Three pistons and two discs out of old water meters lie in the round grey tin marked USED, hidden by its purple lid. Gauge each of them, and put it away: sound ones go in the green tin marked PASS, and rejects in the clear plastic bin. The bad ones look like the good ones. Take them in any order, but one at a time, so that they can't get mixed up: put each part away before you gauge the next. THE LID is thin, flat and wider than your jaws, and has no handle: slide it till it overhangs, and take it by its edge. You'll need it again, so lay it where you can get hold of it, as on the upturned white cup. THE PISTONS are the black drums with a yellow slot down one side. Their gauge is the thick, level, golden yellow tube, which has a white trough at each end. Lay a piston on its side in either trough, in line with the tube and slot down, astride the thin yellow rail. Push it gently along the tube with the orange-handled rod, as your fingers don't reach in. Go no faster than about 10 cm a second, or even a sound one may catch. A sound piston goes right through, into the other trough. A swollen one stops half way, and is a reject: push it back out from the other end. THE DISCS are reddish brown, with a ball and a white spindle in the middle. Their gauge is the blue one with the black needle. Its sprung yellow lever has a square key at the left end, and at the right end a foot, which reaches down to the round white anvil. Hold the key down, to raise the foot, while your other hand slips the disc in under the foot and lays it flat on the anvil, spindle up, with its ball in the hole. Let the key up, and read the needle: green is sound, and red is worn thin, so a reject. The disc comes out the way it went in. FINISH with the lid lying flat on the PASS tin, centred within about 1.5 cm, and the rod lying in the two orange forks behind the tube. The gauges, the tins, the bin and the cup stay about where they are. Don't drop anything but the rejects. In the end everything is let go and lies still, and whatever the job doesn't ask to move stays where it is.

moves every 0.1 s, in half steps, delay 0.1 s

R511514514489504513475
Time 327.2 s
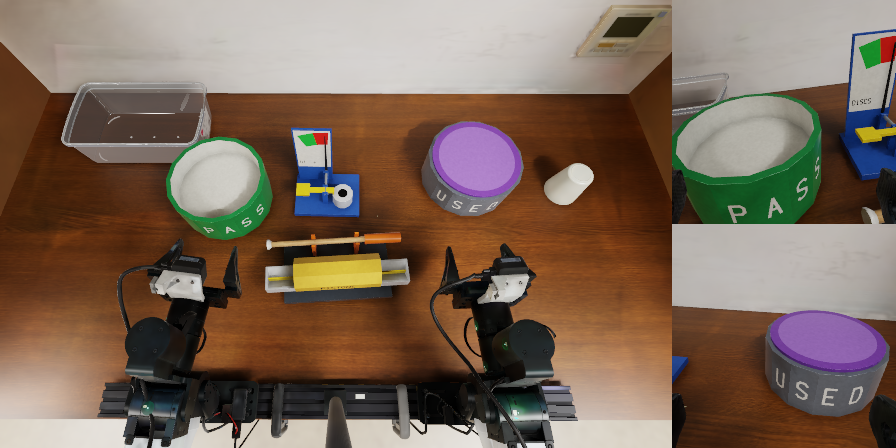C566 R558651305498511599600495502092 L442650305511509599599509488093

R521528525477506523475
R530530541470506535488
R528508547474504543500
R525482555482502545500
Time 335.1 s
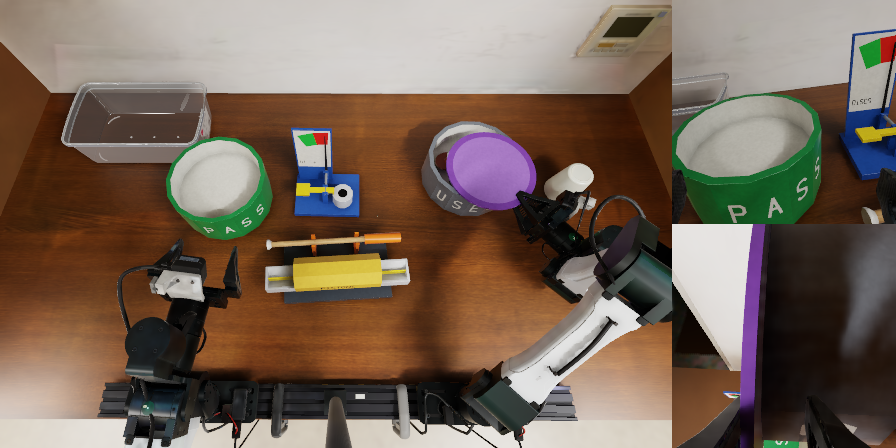C566 R596679344438501578503600501029 L442650305511509599599509488093

R498484506
R498484506
R498484506
R498484506
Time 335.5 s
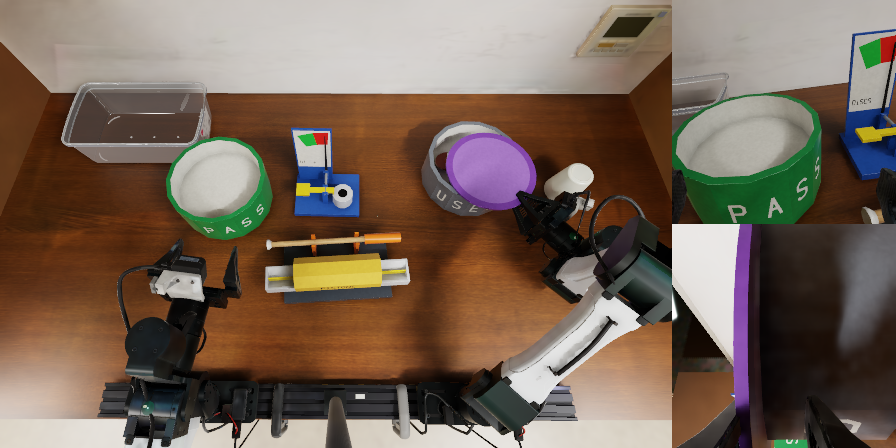C566 R596679343438501578499600499029 L442650305511509599599509488093

R500486506
R500486506
R500486504
R500486504
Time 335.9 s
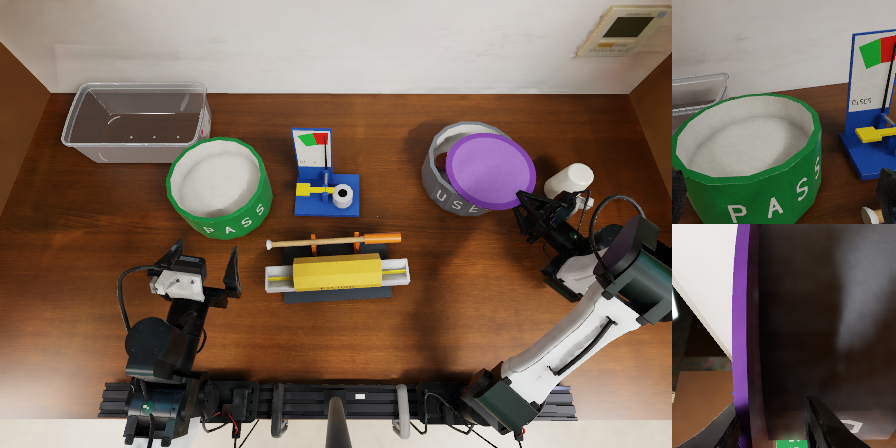C566 R596678344437501578498600498029 L442650305511509599599509488093

R500486502
R502486502
R502488502
R504490500
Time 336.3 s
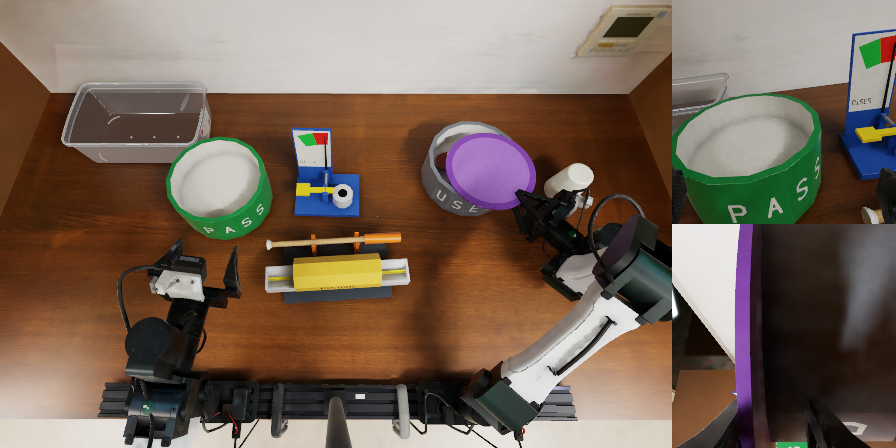C566 R595678344436501577498600498029 L442650305511509599599509488093

R504494500
hold
hold
hold
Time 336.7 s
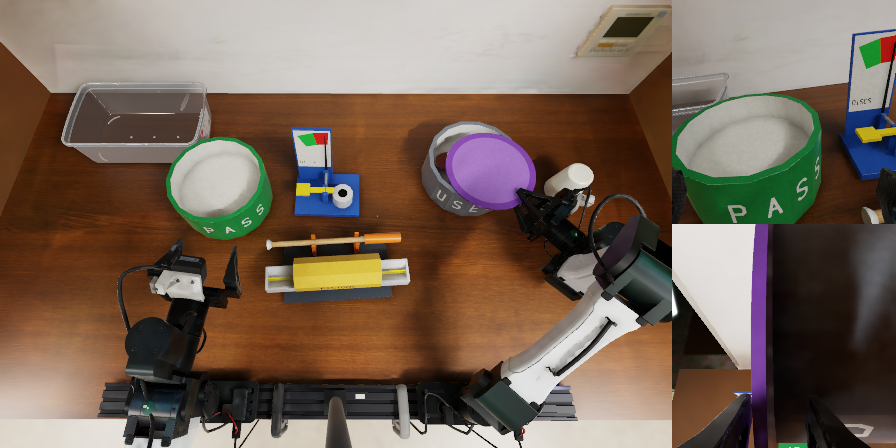C566 R595677344436500577499600499029 L442650305511509599599509488093

R502500500500500500471
R502500500500500500471
R502504500500500500490
R500514498496500502495
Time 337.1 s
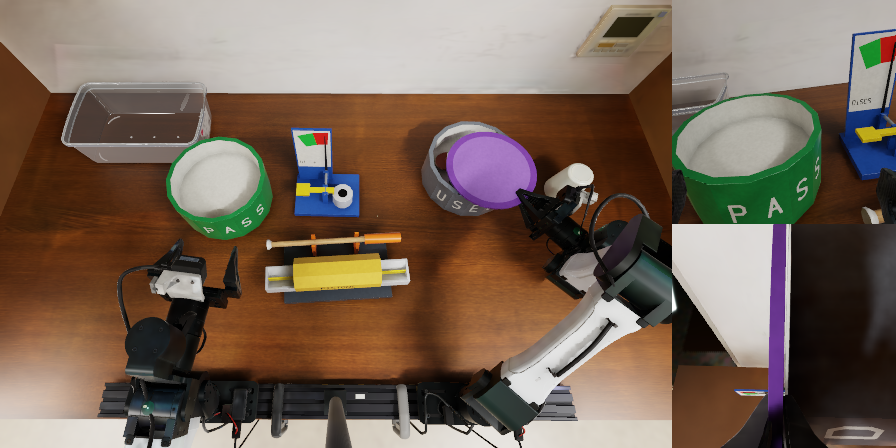C566 R596675344436500577501600501005 L442650305511509599599509488093

R500506498498500502495
R500494498504500498495
R506476498500502500495
R514466495494504504495
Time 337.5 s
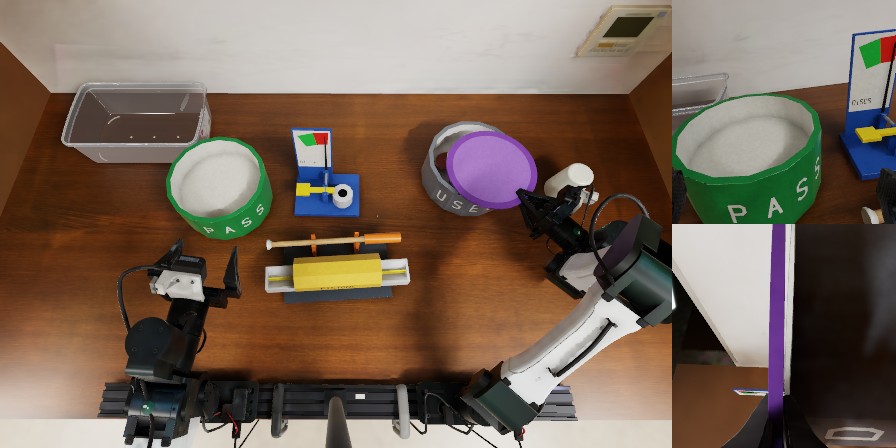C566 R596675344436500577501600501005 L442650305511509599599509488093

R538466492498512502495
R559470487506518496495
R579486484504524496495
R586492488500526500495
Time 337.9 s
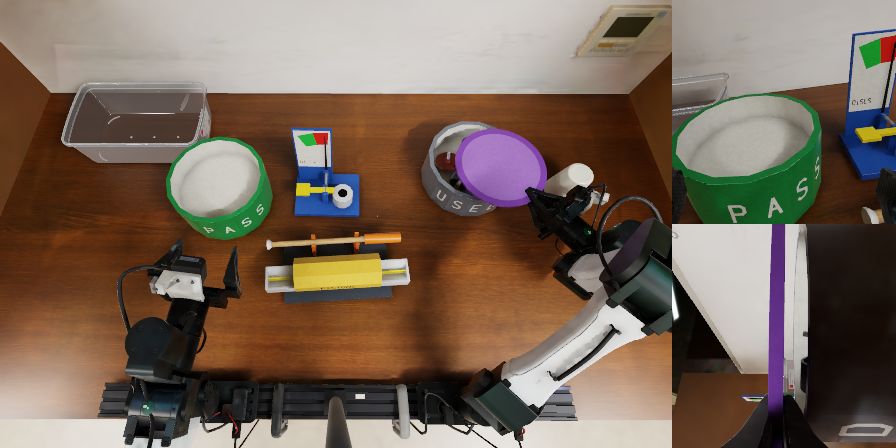C566 R601672343439500580500600499005 L442650305511509599599509488093

R586492492502526498495
R588490494504526496495
R590496494502526498495
R590502494500528500495
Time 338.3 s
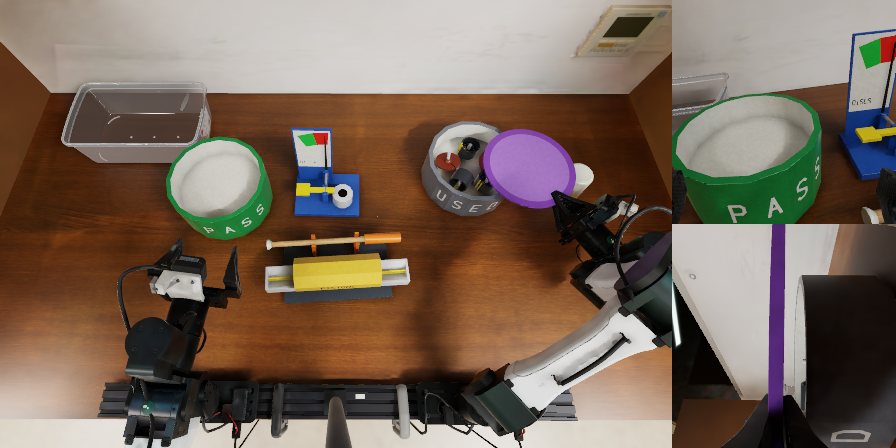C566 R614671341450500587500600500005 L442650305511509599599509488093

R590508492500528502495
R586514492500526502495
R562516495498520504495
R554514495498518504495
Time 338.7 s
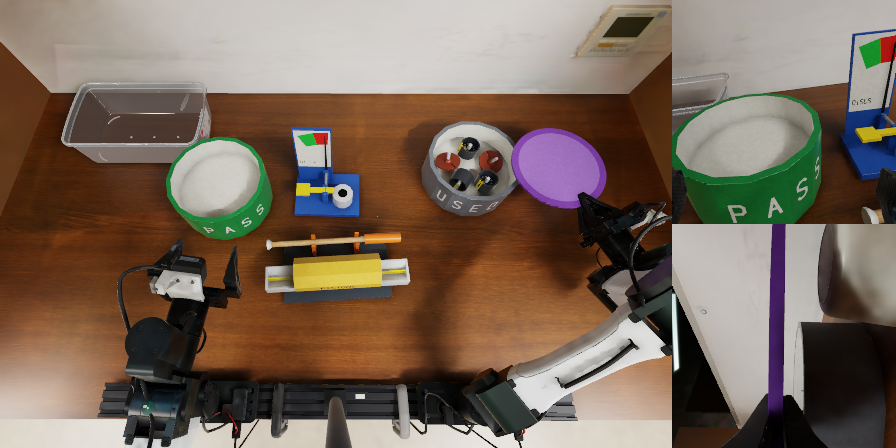C566 R626670339461500592502600501005 L442650305511509599599509488093

R550512498498516504495
R552514496498516504495
R548514496498514504495
R540520496498512504495
